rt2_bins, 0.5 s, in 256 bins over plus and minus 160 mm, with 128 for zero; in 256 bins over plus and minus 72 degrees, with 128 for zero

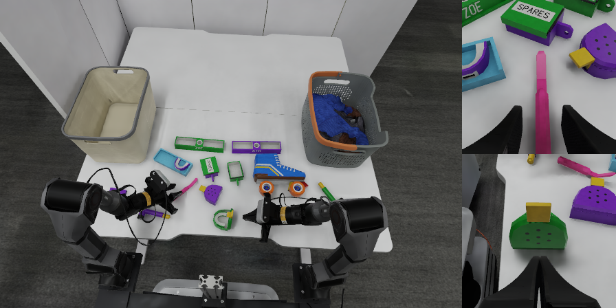R 180 -91 73, 8 82 -56, 100 -9 0, 0. L 271 173 57, 55 -54 -64, -71 -71 -1, 32. Camera -98 -29 973, 51 1 -86, 5 -100 2

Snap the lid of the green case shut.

0 129 128 128 128 128 128 255 128 128 128 128 128 128 171
